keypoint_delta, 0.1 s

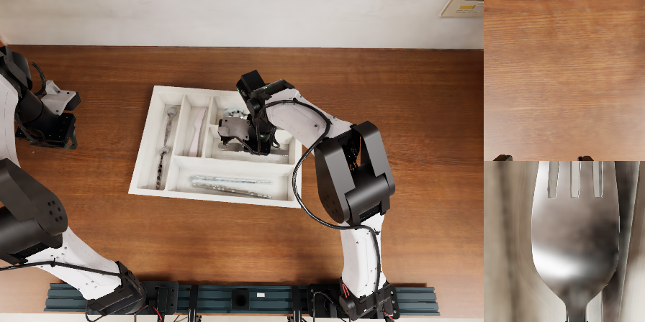R 26 759 359, -18 98 0, 11 2 99, 8. L -395 633 308, 0 100 -1, 100 0 -10, 25. Camera 801, 0 92 39, 100 0 0

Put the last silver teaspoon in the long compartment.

R497508501494498501492499486 L500500500
